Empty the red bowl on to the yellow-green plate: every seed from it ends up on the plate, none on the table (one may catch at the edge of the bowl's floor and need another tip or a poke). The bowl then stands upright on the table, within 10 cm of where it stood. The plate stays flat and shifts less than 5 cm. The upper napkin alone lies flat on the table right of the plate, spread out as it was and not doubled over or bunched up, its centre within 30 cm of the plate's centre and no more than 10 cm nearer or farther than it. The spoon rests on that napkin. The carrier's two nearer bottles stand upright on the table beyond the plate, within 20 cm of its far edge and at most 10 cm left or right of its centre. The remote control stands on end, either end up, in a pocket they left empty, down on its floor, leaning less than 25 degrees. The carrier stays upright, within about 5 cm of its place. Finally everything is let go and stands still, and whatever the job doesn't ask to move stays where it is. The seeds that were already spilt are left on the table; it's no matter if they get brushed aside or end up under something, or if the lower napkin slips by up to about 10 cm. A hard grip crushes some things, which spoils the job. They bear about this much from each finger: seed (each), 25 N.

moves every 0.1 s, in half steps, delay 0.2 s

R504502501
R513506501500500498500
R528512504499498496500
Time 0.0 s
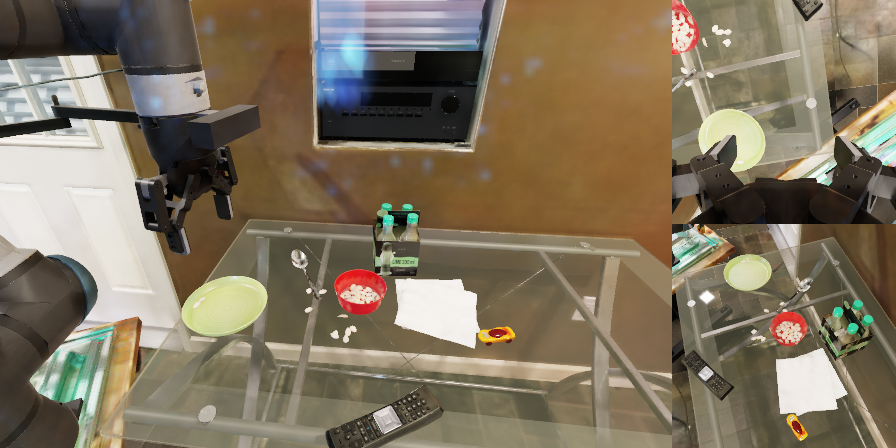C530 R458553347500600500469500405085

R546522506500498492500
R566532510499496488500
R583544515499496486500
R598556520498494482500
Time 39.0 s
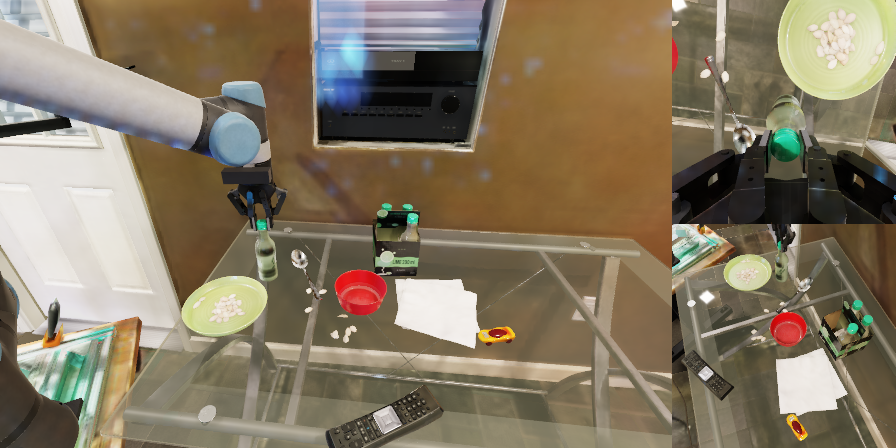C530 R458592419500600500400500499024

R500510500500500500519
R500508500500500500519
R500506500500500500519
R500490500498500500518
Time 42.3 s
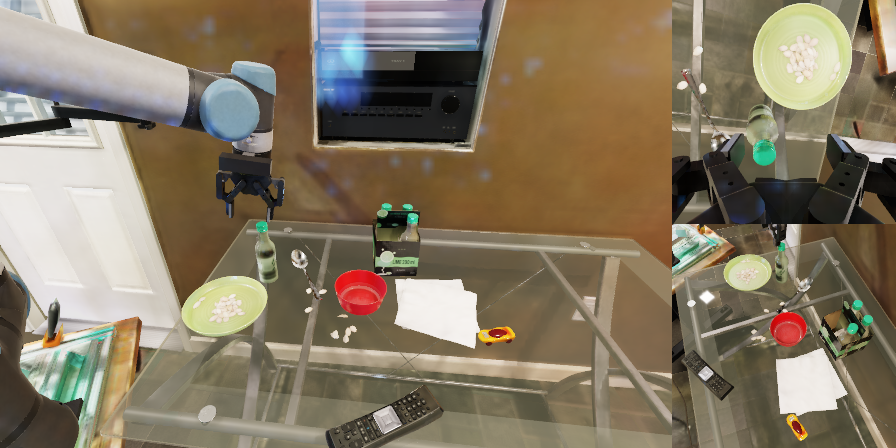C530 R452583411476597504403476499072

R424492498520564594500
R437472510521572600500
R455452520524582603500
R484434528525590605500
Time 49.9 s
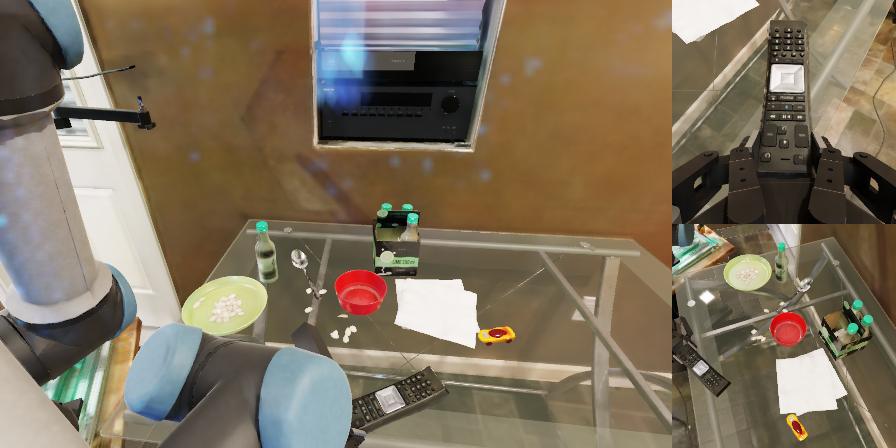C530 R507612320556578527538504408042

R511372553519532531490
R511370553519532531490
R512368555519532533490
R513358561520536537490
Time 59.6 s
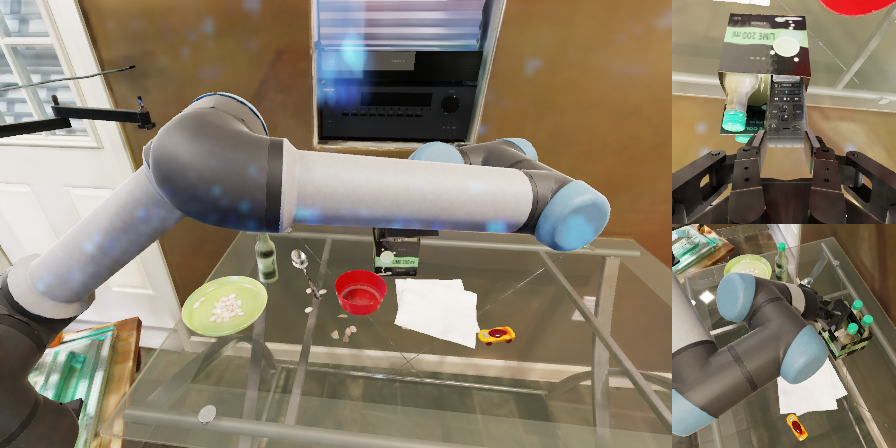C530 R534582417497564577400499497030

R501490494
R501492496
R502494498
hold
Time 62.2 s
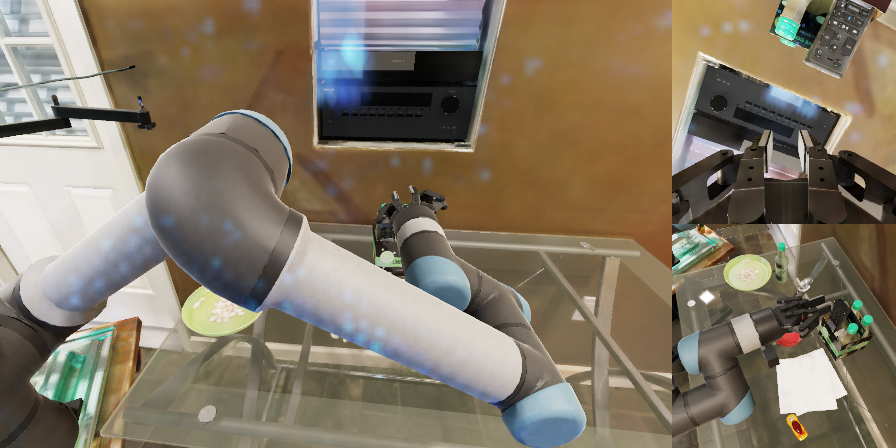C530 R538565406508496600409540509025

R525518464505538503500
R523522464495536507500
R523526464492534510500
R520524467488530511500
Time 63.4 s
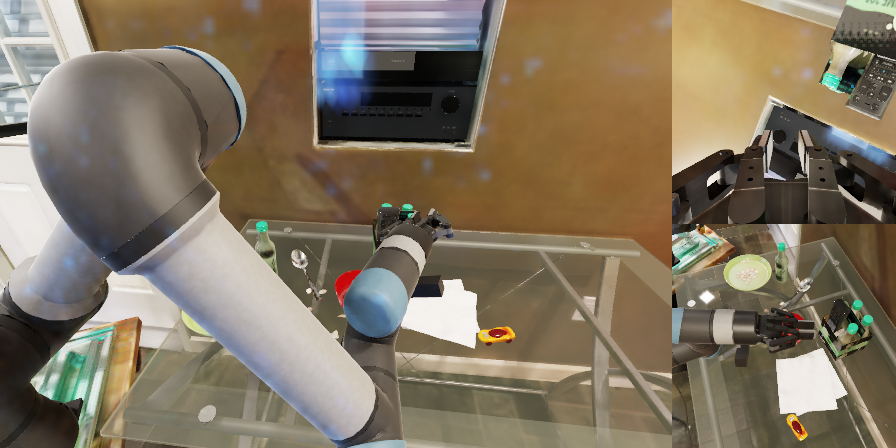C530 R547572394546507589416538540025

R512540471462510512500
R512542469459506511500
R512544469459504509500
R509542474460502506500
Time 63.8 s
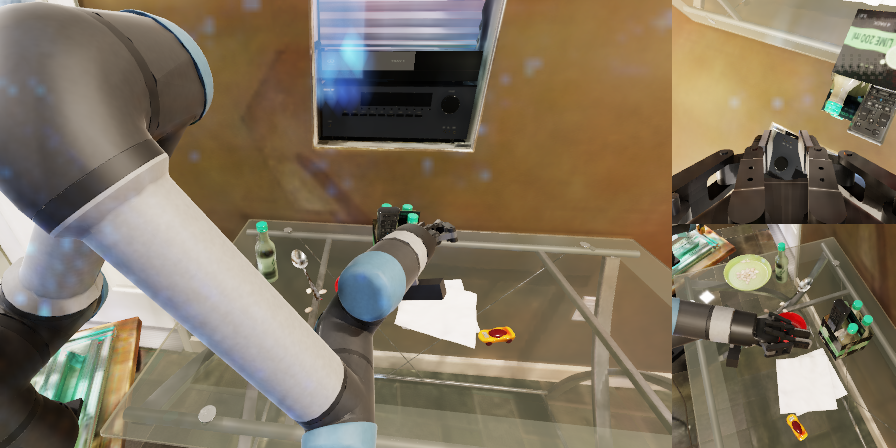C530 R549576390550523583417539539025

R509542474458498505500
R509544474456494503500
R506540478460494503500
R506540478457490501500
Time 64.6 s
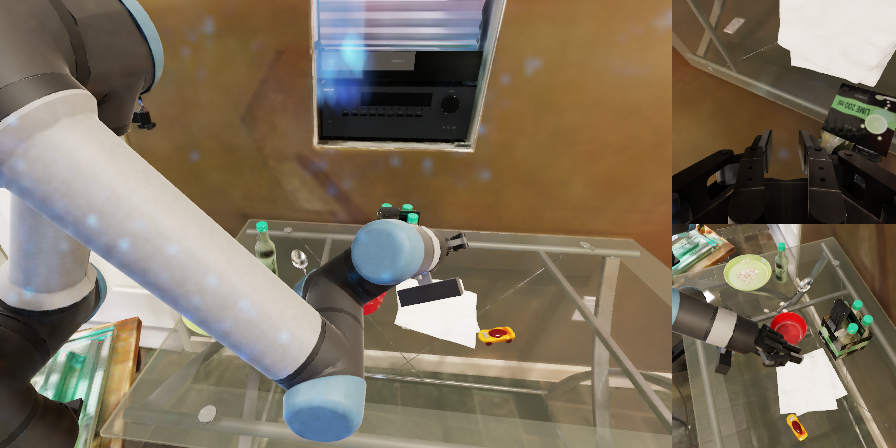C530 R552586383548553570415548521025

R505532485465482499500
R503530487467482501500
R503526487471482500500
R504526489472482502500
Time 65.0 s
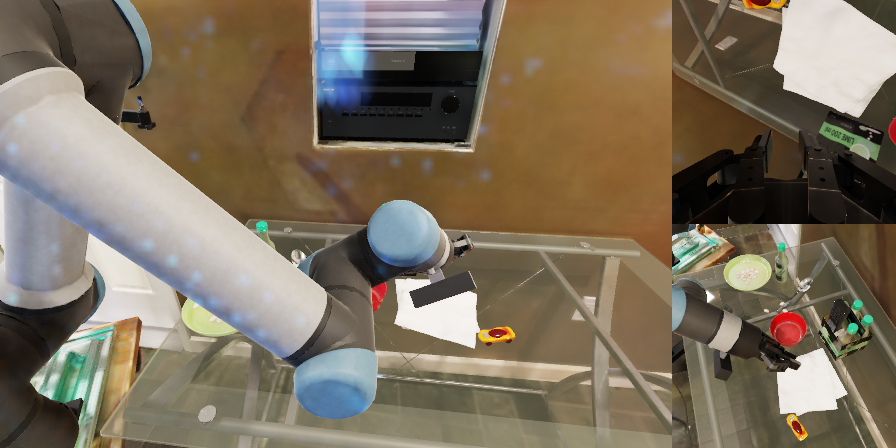C530 R553590381543563564414551508025

R504526489470482502500
R503530487465478501500
R505534485462474502500
R504538483458468503500
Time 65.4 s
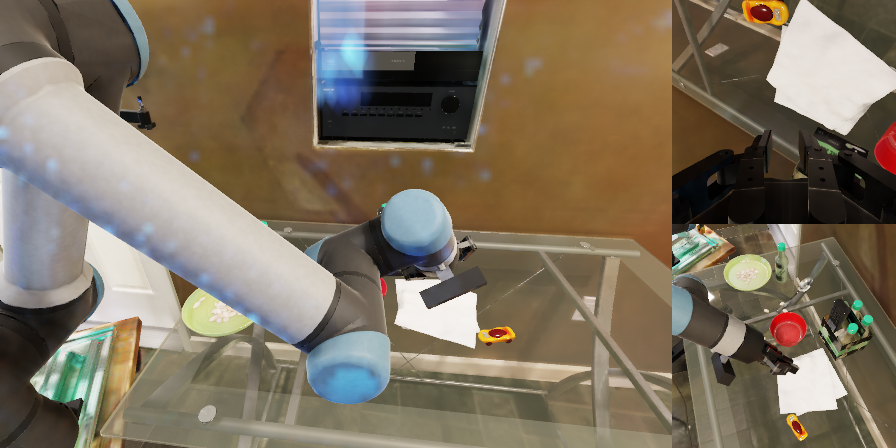C530 R554593379539571559414550496025

R506542480454462504500
R503538485462468504500
R503540485462466506500
R503542485462464506500
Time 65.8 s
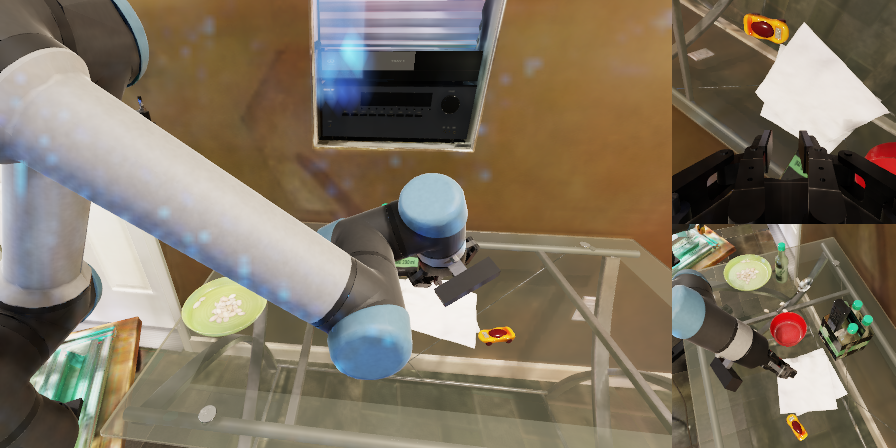C530 R555596376532581550415548477025

R502546483460460506500
R502550483459456507500
R501542487469464507500
R501540487471464506500
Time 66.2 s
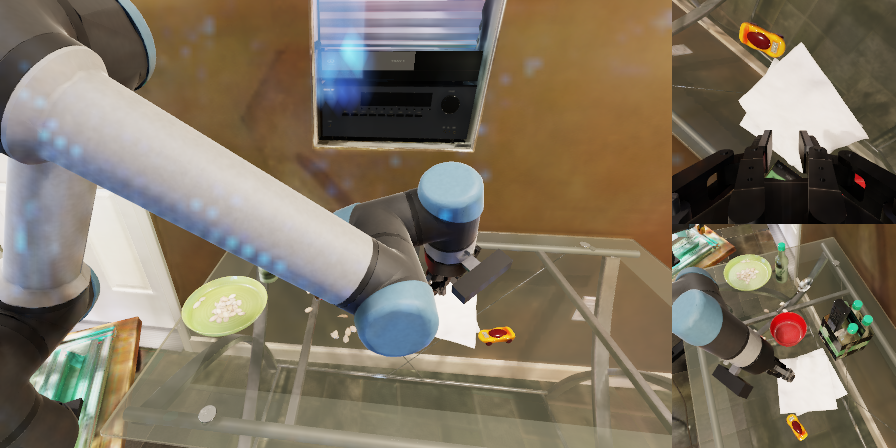C530 R556601374523589539420540455025

R502538489471466506500
R500532492477472505500
R500534492477470505500
R500534492477470507500
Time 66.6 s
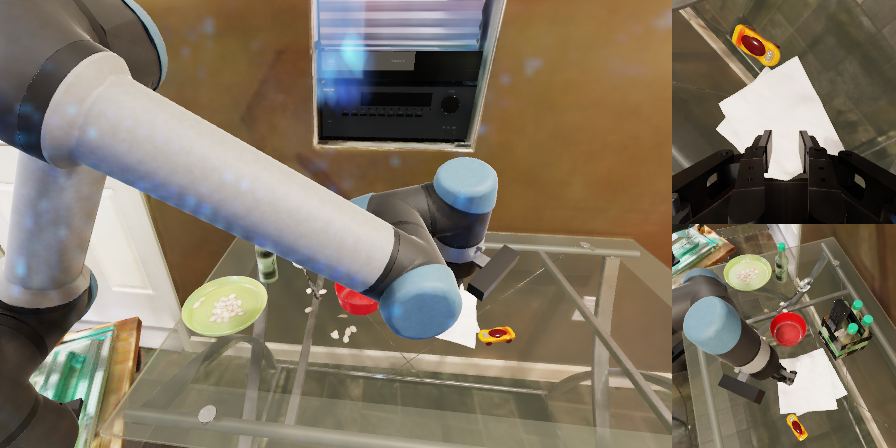C530 R556604372517594531426533441025

R500534492477468507500
R499530494481474506500
R499530494481474506500
R499530494483476506500
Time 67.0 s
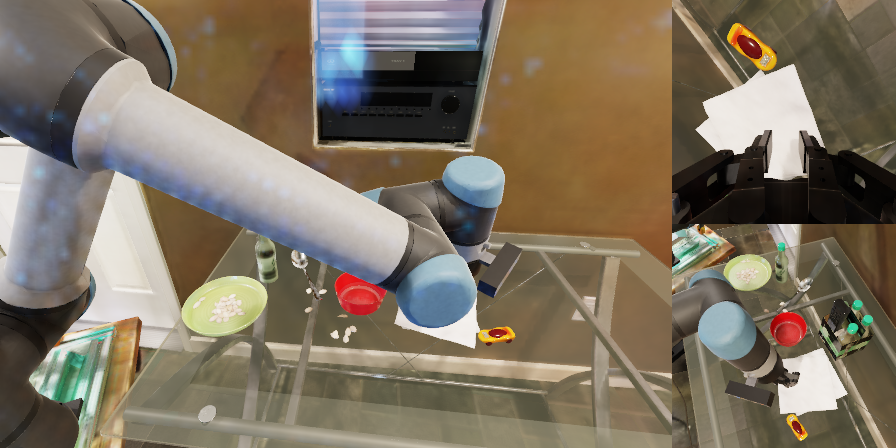C530 R557607371512596524433525430025

R499530494483476506500
R497528497483476506500
R497526497485478505500
R497526497485478505500
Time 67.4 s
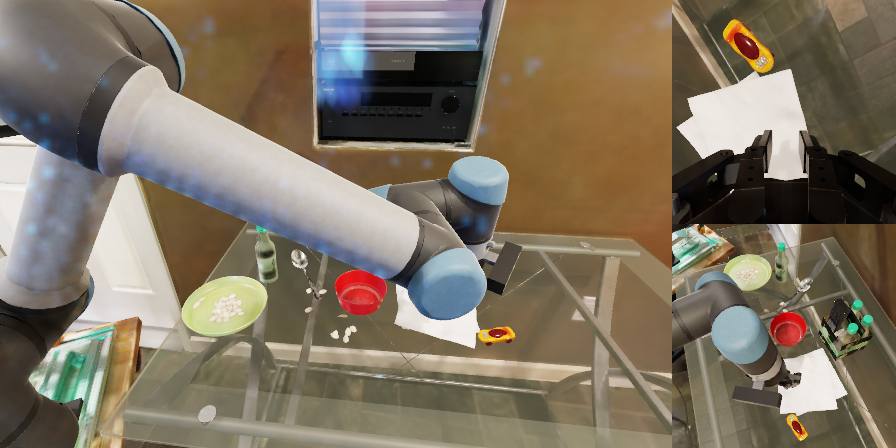C530 R557609370508598517440519422025

R498524498487480505500
R498524498489482504500
R498522498489484504500
R498520498491484504500
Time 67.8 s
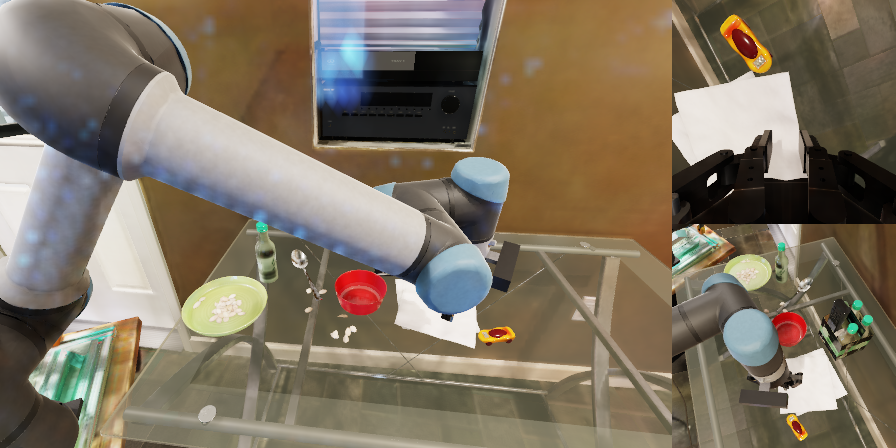C530 R557611369506599512447513416025

R498518498491486504500
R498518500493488504500
R498518500493488504500
R496518501493488506500
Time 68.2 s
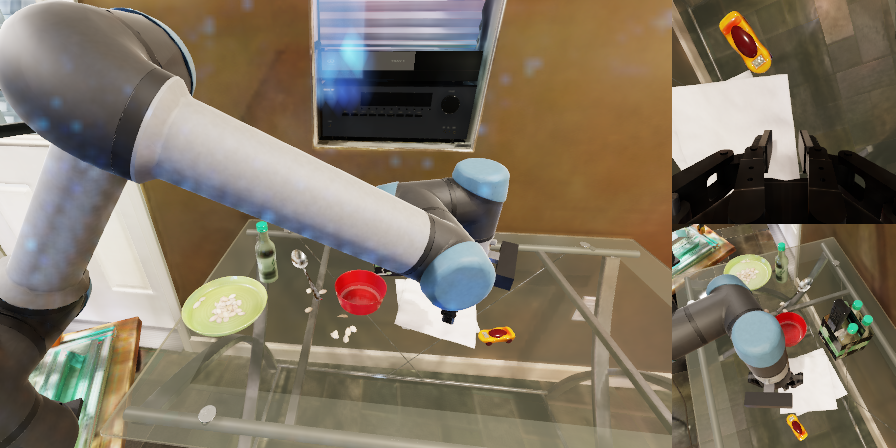C530 R557612368504600508452509413025

R496518501493488506500
R496518501493488506500
R496518501493488504500
R498518498493488504500
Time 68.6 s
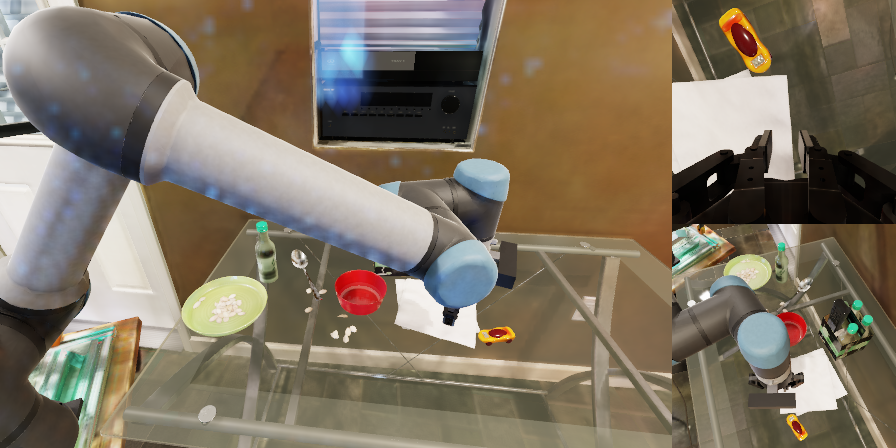C530 R557613368503600505456506410025

R498518498493488504500
R498518498493490504500
R496518501495490503500
R496516501495492503500
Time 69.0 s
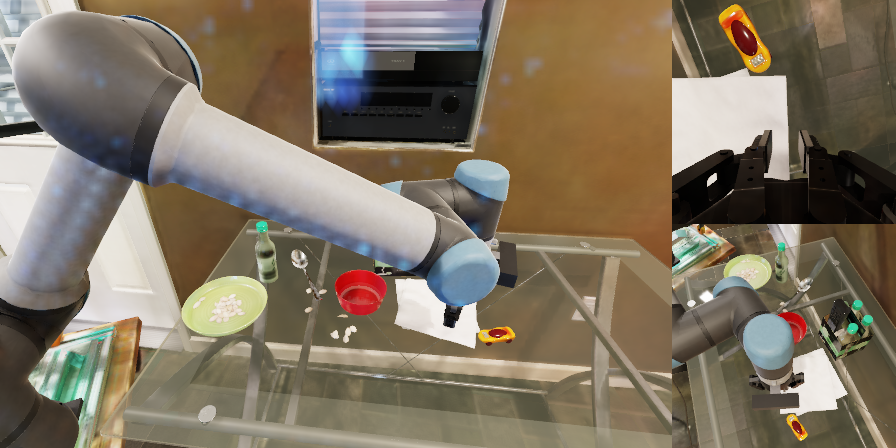C530 R558614368501600502461502408025

R497514503497494503500
R497512503
R497512503
R497510503
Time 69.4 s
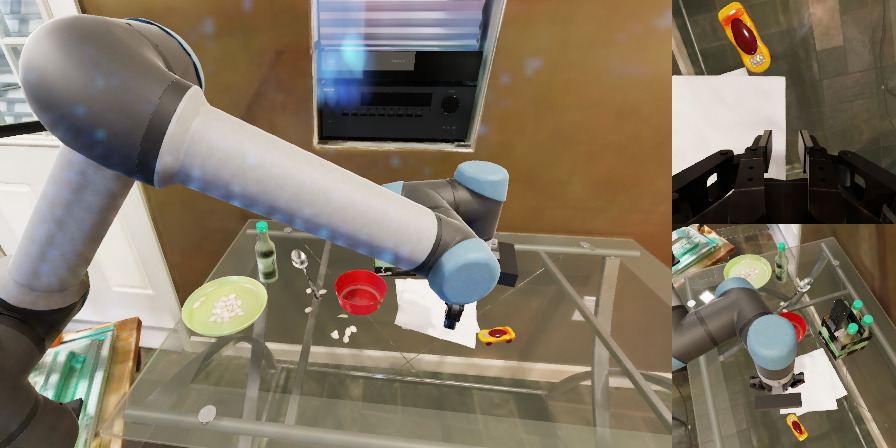C530 R558615367501600500463501407025

R497510503
R497508503
R498504502
hold
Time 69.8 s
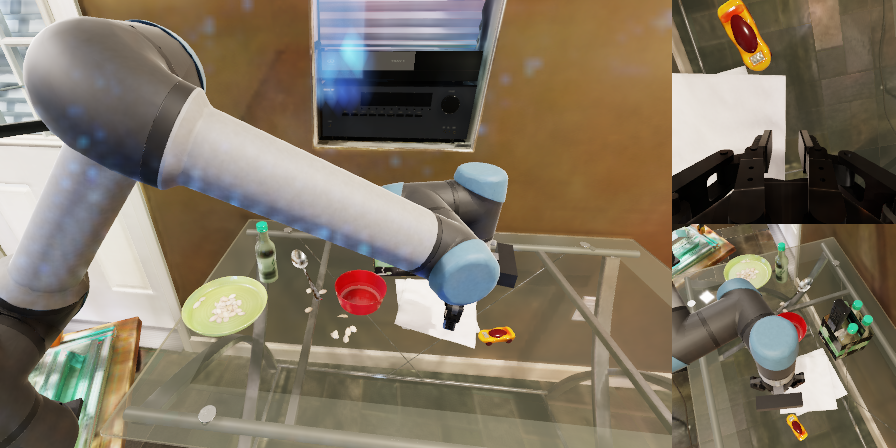C530 R557616368500600500464500407025

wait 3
R504510499
R508522498
R512532497500502500500
R514540497
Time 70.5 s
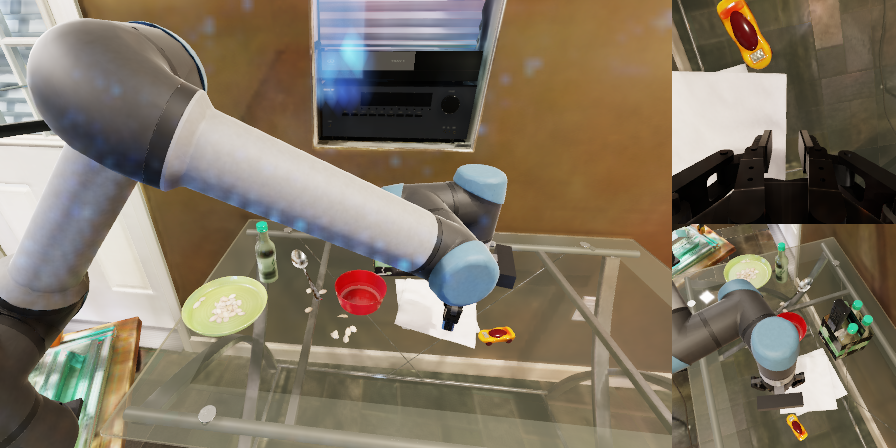C530 R557617368500600500464500407025

R514534497
R509536496
R507536496
R505534495
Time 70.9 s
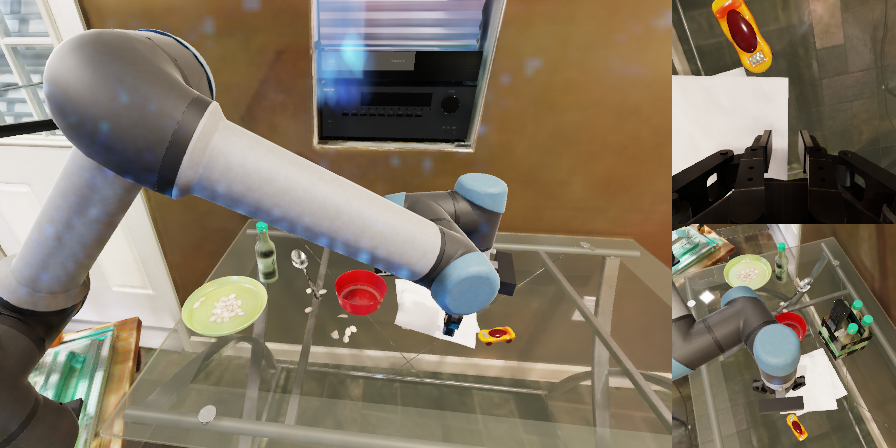C530 R558621368500600500464499407025

R503534495
R501530496
R501526496
R499520496
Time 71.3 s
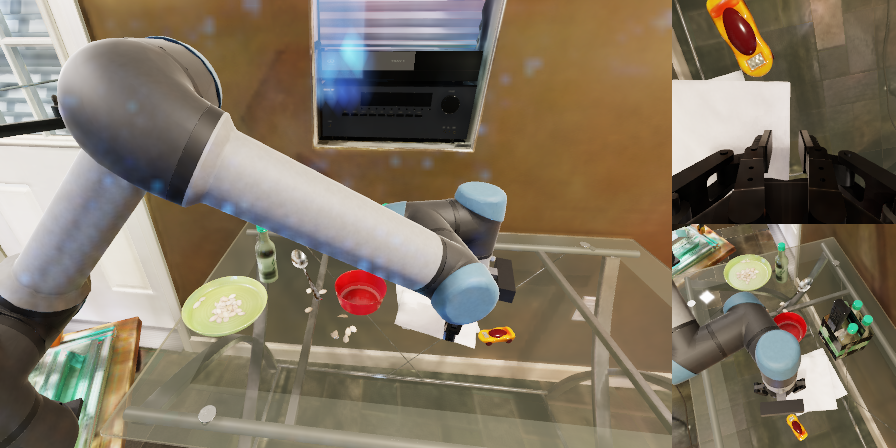C530 R559625368500600500464500407025

R499516496
R499510496
R499508496
R499506496500502500475
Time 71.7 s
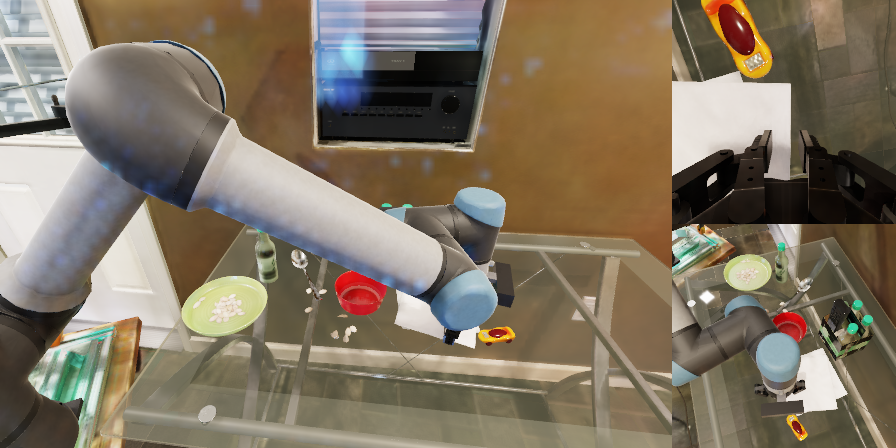C530 R559627368500600500464500407025

R499506496500502500475
R499504496500502500475
R499504496
R499502496500500500484
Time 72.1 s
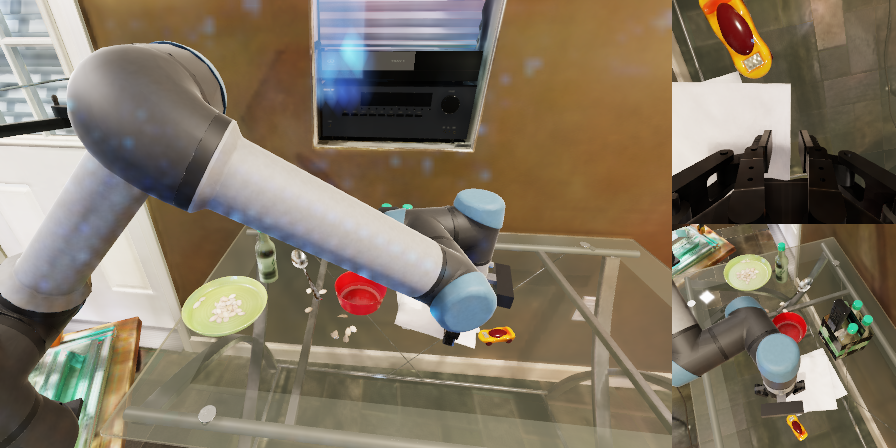C530 R559628368500600500463500407021

R500500498500500500491
R500500498500500500491
R500500500500500500491
R500490500
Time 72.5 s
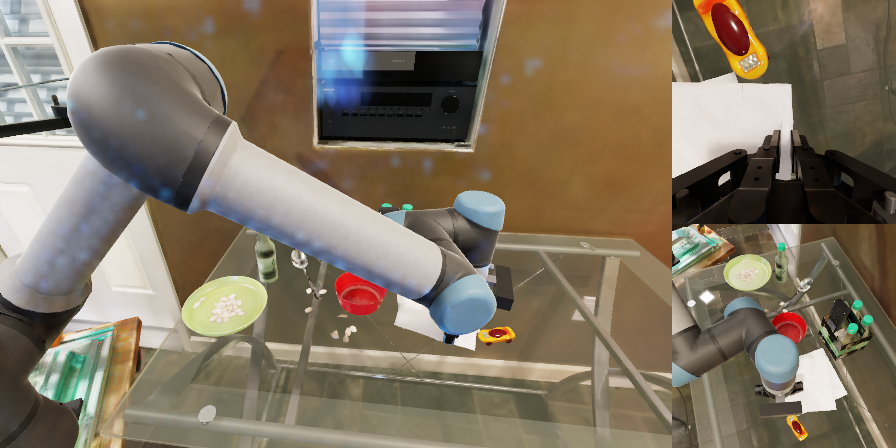C530 R559628367500600500463500407009

R500478502
R494464493
R492448483
R487436470
R483428461
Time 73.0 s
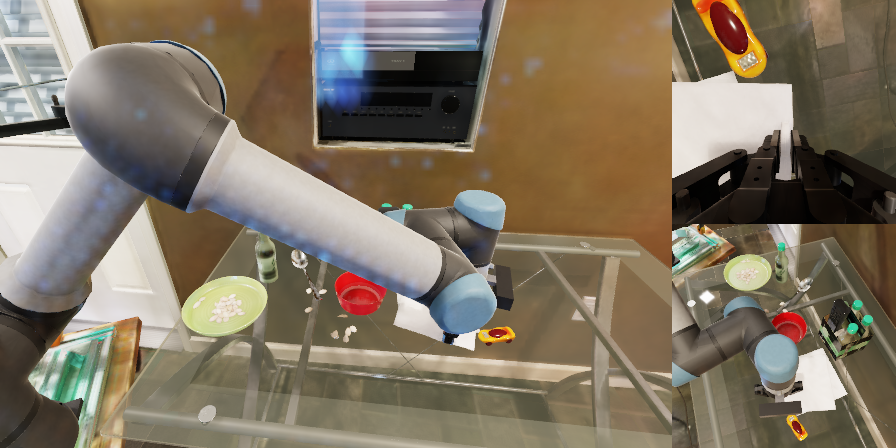C530 R559627367499600500463499407009

R487442468
R489456478
R495472487
R497480495
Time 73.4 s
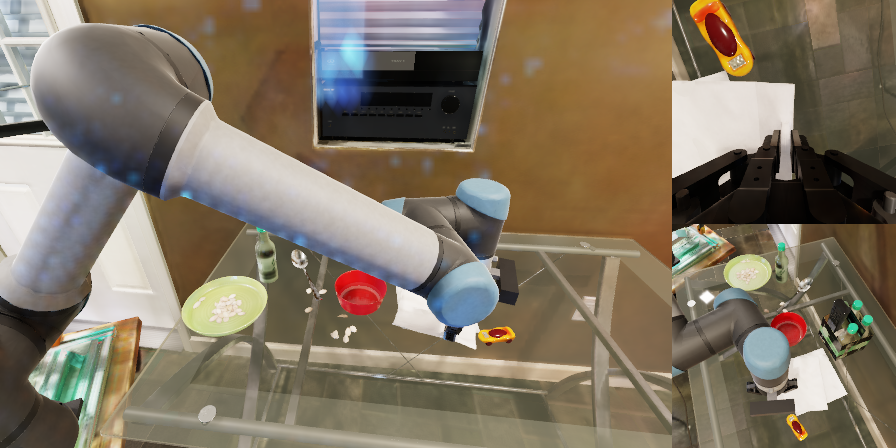C530 R557620363499600500463499407009

R499486496
R500488498
R500490500
R500494500
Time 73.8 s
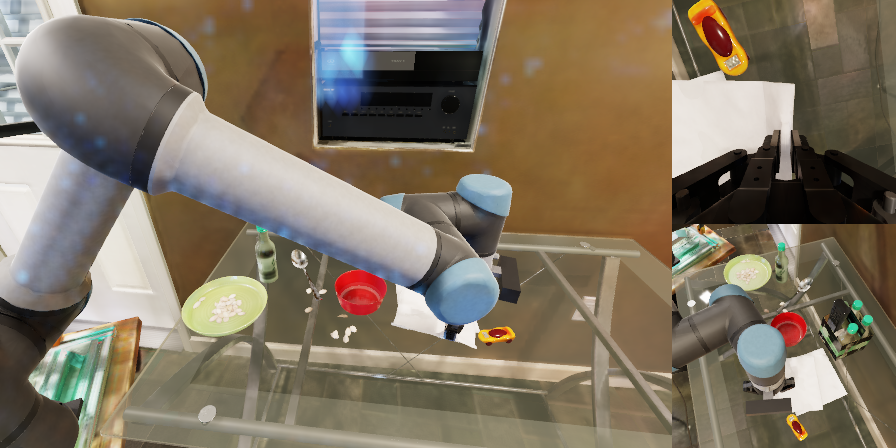C530 R556618362500600500463500407009

hold
hold
hold
hold
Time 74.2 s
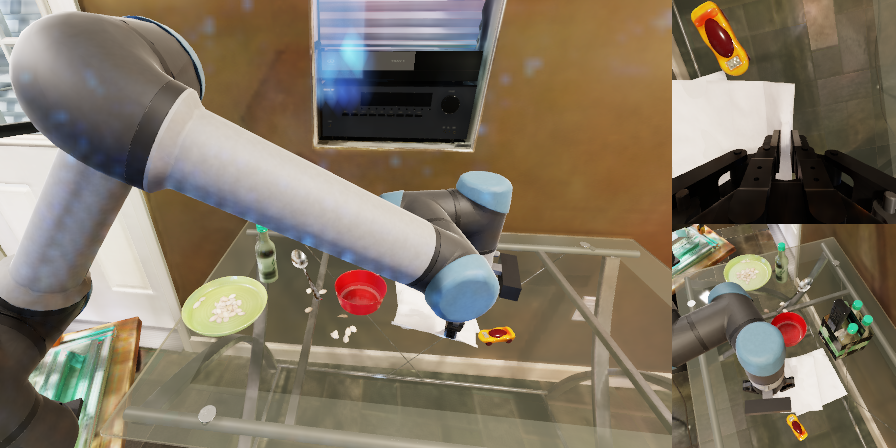C530 R556617362500600500463500407009

hold
R495500485500496500491
R482496445500488500491
R462490390500476500491
R439486341500464500491
R418484311500458500491
R409486313500456500491
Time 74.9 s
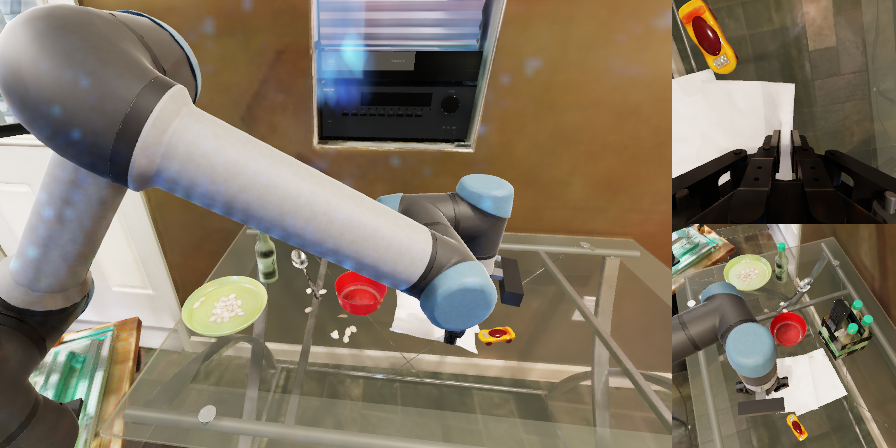C530 R554617356500600500467500406009

R418488346500464500491
R440492394500474500491
R462494437500484500491
R481496467500492500491
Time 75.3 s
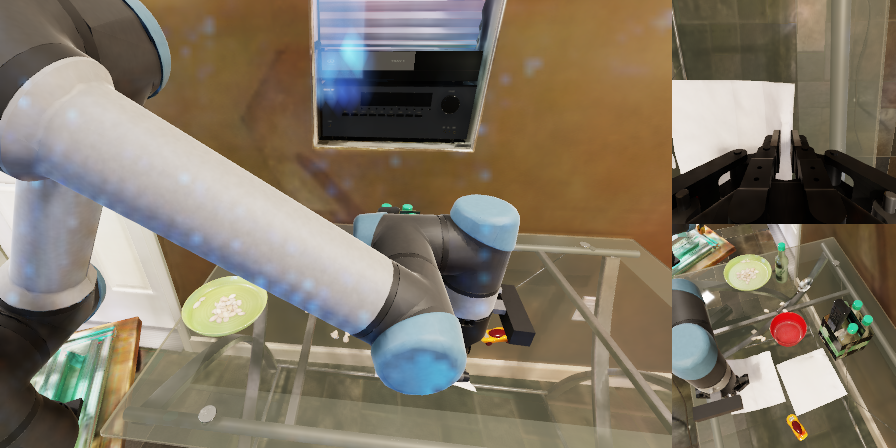C530 R545615335500600500484500401009

R490498484
R496498493
hold
hold
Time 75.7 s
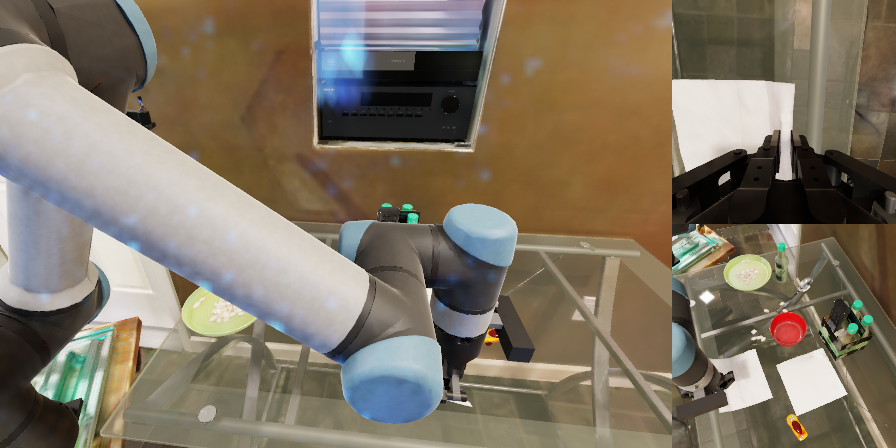C530 R541615329499600500489500401009

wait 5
R493498497
R470490492
R433478482
R387466471
R341458465
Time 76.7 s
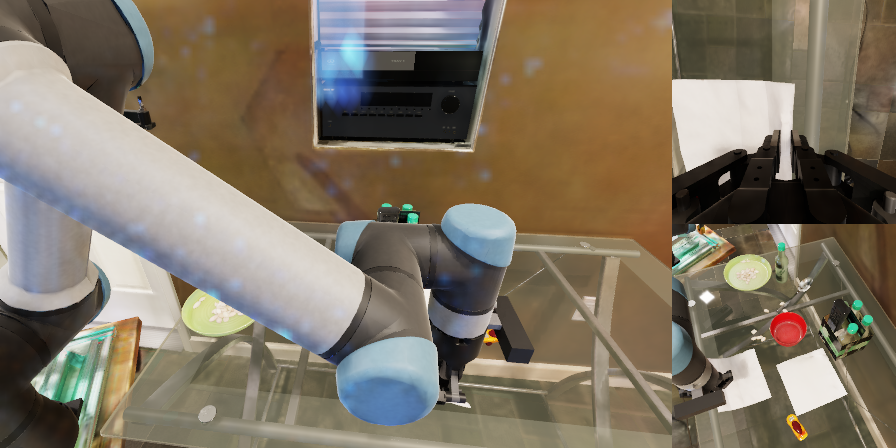C530 R539614328500600500489500401009

R297458462
R261466464
R234480471
R288490482
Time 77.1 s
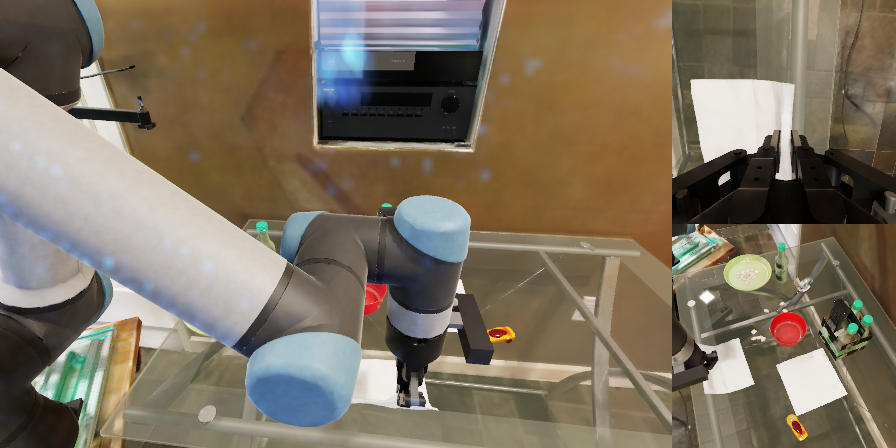C530 R523609325500600500489500401009

R279506490
R275522499
R264536508
R264550514
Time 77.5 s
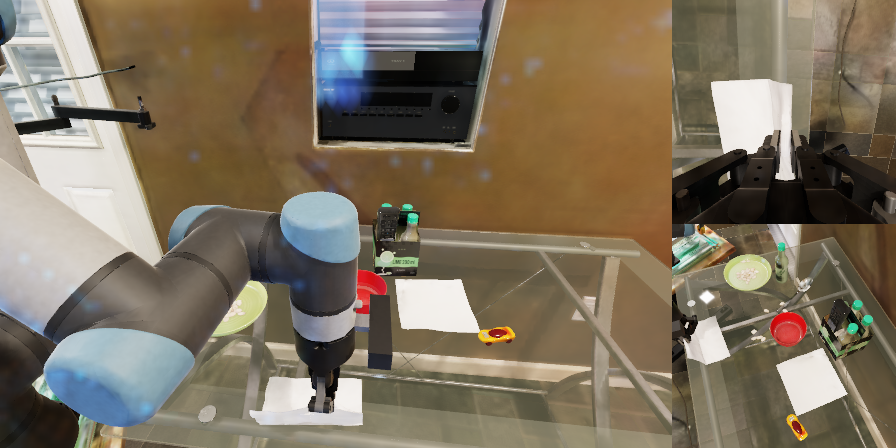C530 R495607322500600500489500401009

R283558520
R318558521
R365550519
R413536513
